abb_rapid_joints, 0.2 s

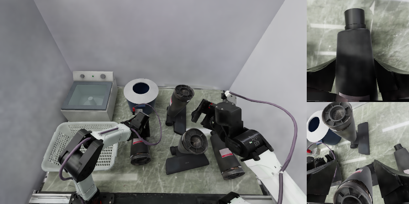R joints 29 67 75 -40 21 34, 317 -176 318, 87 7 -48, -10 -94 -32, 87. L joints -32 103 61 -18 -18 -35, 352 124 39, 55 1 -83, 12 -99 7, 82. Camera -60 33 867, 63 2 -78, 6 -100 2
T_ROB_R: MoveAbsJ [29.1,67.0,75.2,-39.7,21.3,34.5], vmax, fine, tool0;
T_ROB_R: g_MoveTo 87.0;
T_ROB_L: MoveAbsJ [-31.6,103.2,60.7,-18.3,-17.7,-34.9], vmax, fine, tool0;
T_ROB_L: g_MoveTo 81.6;

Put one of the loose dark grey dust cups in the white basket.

T_ROB_L: MoveAbsJ [-31.7,102.2,60.8,-19.5,-18.0,-35.5], vmax, fine, tool0;
T_ROB_L: g_MoveTo 40.0;
